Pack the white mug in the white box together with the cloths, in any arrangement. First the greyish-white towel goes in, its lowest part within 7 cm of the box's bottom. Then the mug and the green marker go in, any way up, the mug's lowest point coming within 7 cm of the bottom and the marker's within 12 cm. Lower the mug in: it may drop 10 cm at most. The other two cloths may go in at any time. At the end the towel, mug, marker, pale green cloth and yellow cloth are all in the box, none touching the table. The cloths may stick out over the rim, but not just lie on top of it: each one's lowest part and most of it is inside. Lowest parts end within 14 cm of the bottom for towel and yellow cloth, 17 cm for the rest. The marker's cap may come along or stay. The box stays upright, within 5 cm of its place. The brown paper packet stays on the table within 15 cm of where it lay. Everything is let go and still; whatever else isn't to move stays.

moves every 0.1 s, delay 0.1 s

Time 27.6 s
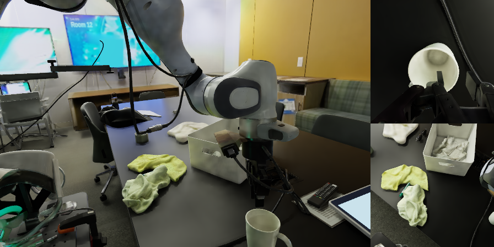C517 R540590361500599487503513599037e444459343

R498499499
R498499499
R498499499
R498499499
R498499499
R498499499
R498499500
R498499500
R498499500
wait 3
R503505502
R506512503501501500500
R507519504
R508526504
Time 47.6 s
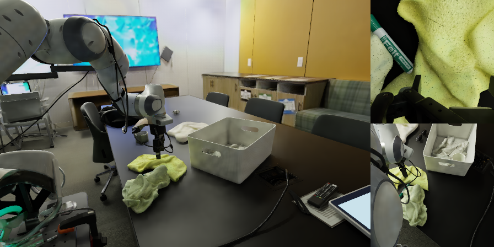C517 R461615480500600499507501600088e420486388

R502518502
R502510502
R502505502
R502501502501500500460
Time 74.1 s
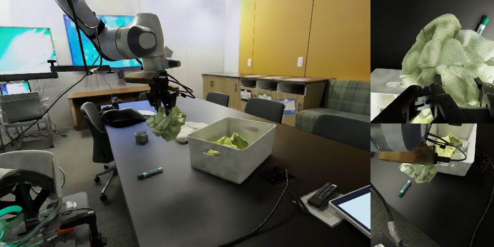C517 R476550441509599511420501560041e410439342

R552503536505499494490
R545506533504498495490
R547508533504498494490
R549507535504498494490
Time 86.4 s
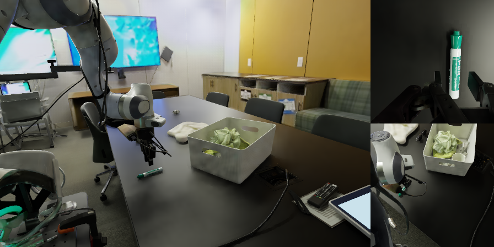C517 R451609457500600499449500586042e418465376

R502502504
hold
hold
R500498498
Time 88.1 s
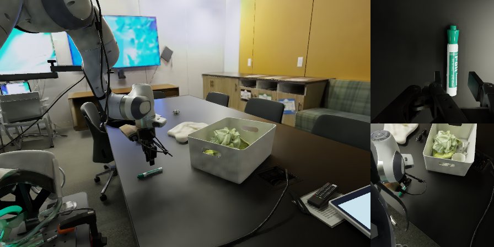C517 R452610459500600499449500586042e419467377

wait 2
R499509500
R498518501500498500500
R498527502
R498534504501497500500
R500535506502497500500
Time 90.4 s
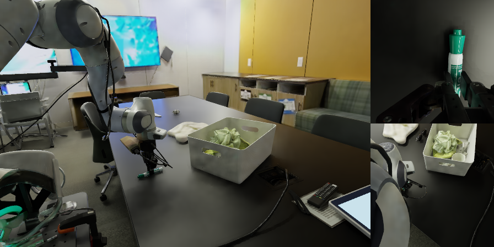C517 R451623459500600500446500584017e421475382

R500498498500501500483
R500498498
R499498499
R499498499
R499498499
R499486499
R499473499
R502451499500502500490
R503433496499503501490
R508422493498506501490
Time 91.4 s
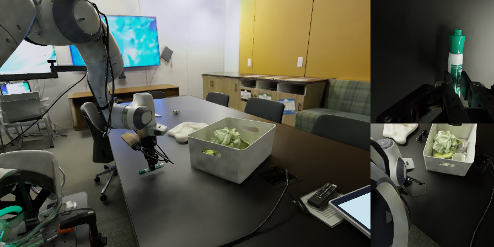C517 R454615462501600502447499585017e420471379

R511417490498509502490
R517419489498512502490
R521424490498515503490
R524428492499517503490
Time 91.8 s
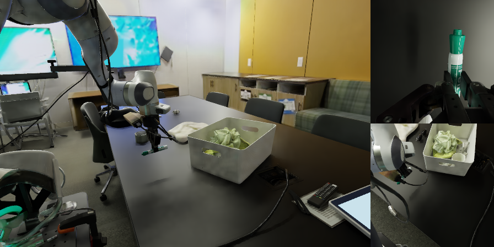C517 R460591462503600501455500589017e417460372

R526430496499517503490
R527431500500518503490
R528432502500518504490
R517453502500513504490
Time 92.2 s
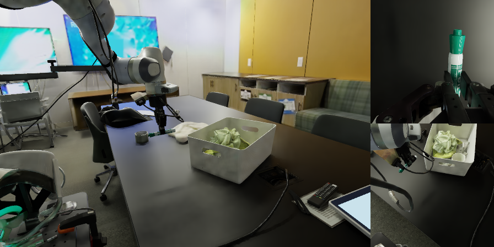C517 R471570462504600502470500595017e416454366

R507473501500508504490
R498491501499504504490
R493500500499502504490
R493501500499502504490
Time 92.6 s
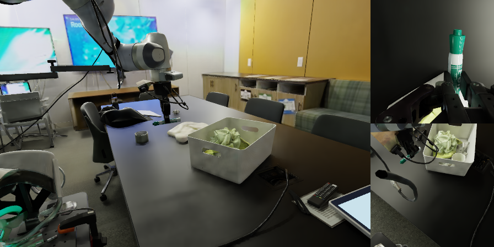C517 R474563463504600502475499597017e416453364

R493501501499501504490
R494501502499501503490
R496500503
R498500503
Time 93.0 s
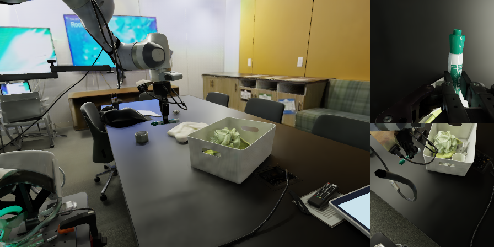C517 R472563462501600501477499597017e416453364

R500501502
R501501501
hold
hold
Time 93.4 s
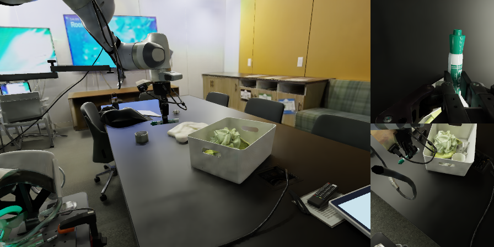C517 R472564463501600501477499597017e416453365

hold
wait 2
R510500501500504500490
R519500502501508500490
R533500504501514500490
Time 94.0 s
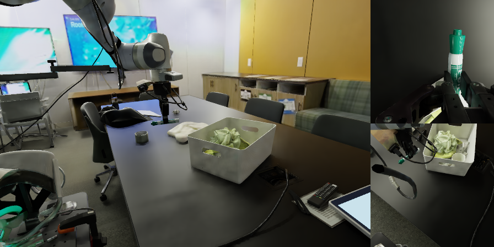C517 R473563463501600501478499598017e417454365

R543501506501518500490
R538502506501516499490
R540503508501517499490
R542503510501519499490
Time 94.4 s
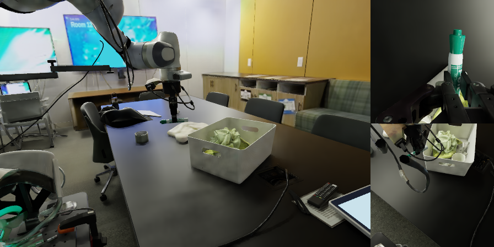C517 R485563464501600502496498600017e421458367

R535502509501516500490
R539502510501517500490
R543502510501519500490
R537502509500516499490
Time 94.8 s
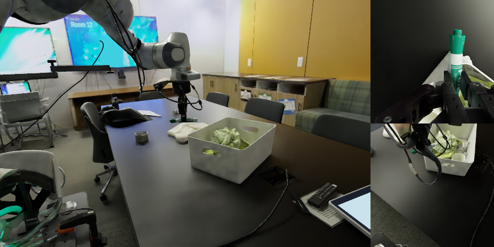C517 R494563465501600503511497599017e424462370

R541502510501517499490
R543503511501519499490
R537503511501516499490
R540510511501516499490
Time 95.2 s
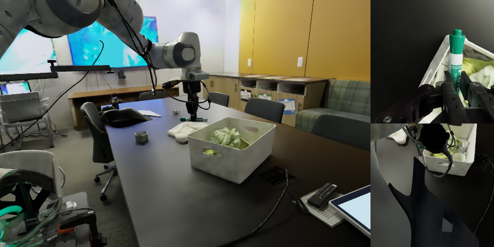C517 R506563467502600504531496595017e430471374

R541516512501517499490
R539518511501516499490
R533529511501513499490
R526538510501510499490
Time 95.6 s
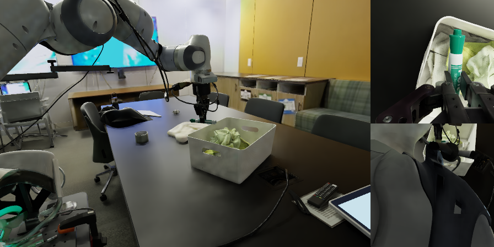C517 R515567468502600504543495590017e435480376

R521543510500508499490
R515545508500505498490
R511541508500503498490
R508536507
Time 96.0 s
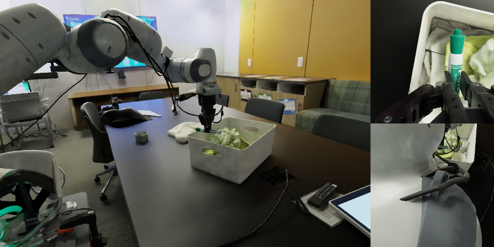C517 R519580469501600503550497587017e439491379

R508528508501501497490
R508520507502501497490
R508516507502501497490
R508513506502501497490
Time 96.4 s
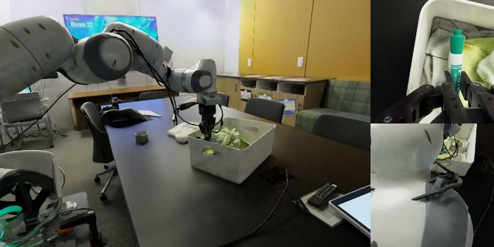C517 R519590469501600502550498586017e440498380

R508511506502500497490
R508511506502500497490
R507511506502500497490
R507511506502500497490
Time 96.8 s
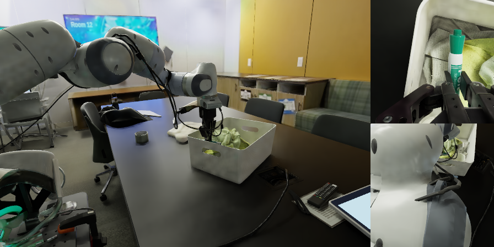C517 R520593470501600502551498586017e440500380

R507510506502500497490
R506507506502500497490
R506504506502500497516
R506502505502500498516
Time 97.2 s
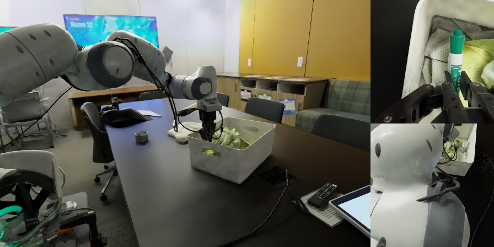C517 R520596470501600502550497586017e440502381

R506501505502500498516
R506500505502500498508
R505501504
R504502503
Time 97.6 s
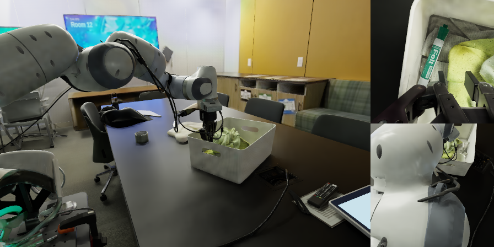C517 R521595471502600504551496586032e441502381

R502501501
hold
hold
hold
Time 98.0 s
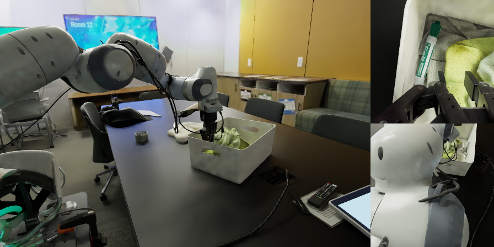C517 R521596471503600504551495586032e441503381

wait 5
R499487499
R499474499
R498452498
R496433496
R493420493
R491415491498500502500
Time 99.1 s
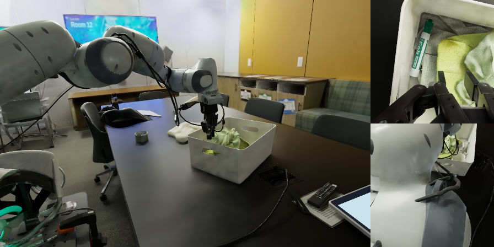C517 R523584473505600506550492586032e440499380

R491415489497500502500
R491418488497500502500
R493445489497500502500
R495470491497500501500
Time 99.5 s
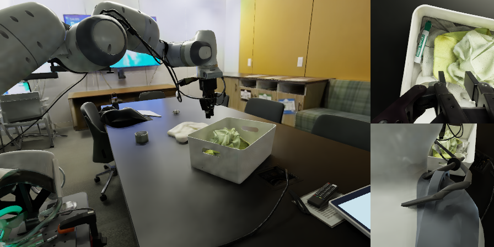C517 R522559472504600507550492586032e438489378

R497491492497500501500
R498502492497501501500
R499503492497501501500
R499502492497501501500
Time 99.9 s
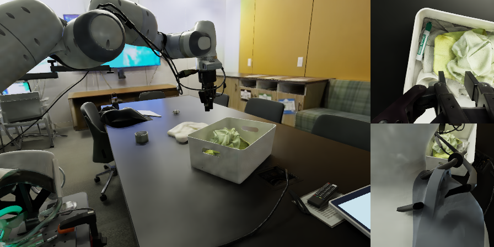C517 R521554472504600506550493586032e438487378

R500501493
R501500495
R502499497
R502499498
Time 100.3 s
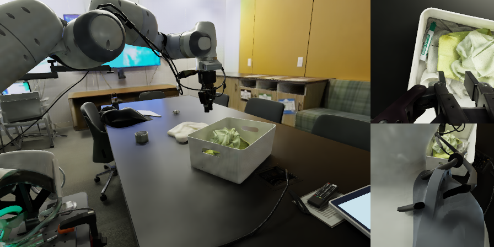C517 R520555470503600504550495586032e438487378

R501498500
R501498501
hold
hold
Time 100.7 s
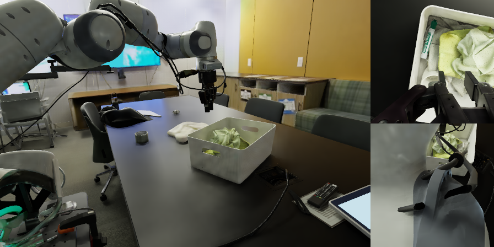C517 R521554470503600503551495586032e438487378

hold
R500502501
R500502501
hold
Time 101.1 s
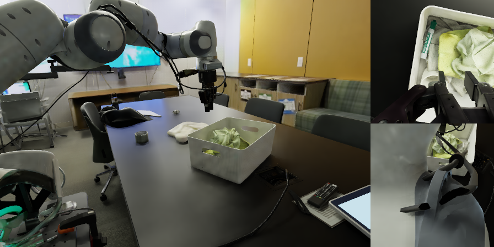C517 R521554470503600504551495586032e438488378

hold
hold
hold
hold
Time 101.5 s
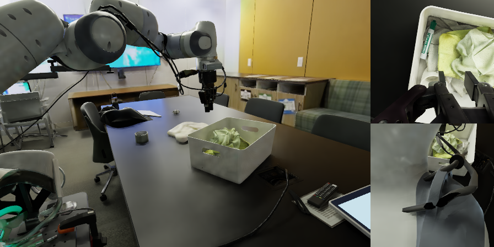C517 R521554470503600504551495586032e439488378

hold
hold
hold
hold
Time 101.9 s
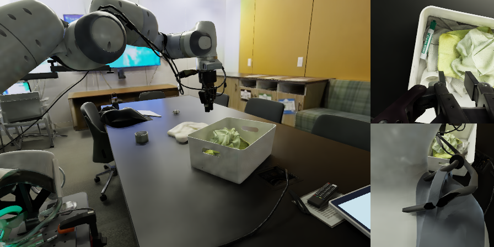C517 R521554470503600504551495586032e439488378

hold
hold
hold
hold
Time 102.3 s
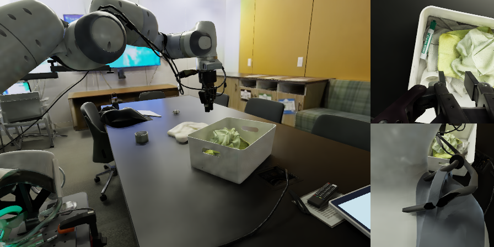C517 R521554470503600504551495586032e439488378

hold
hold
hold
hold
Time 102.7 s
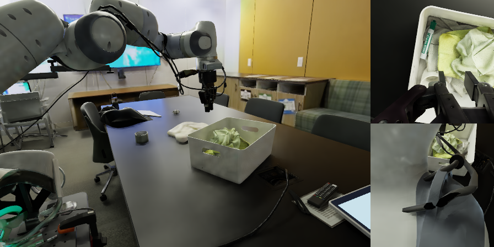C517 R521554470503600504551495586032e439488378

done
